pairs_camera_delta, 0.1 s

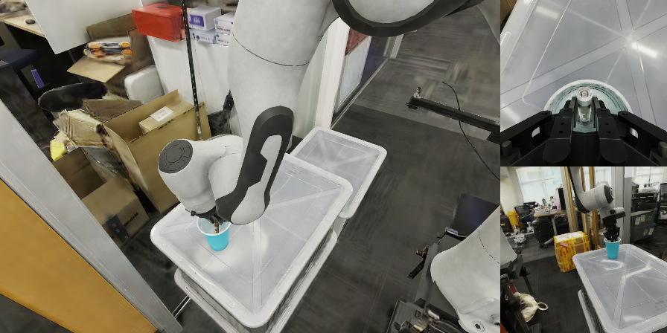R -97 148 748, 11 51 85, 97 12 -20, 17. Camera 722, -5 -72 -70

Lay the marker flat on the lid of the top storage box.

position x=-1 y=-24 z=-25 rotation rx=-0.1 ry=+0.1 rz=+0.0 grip=-17
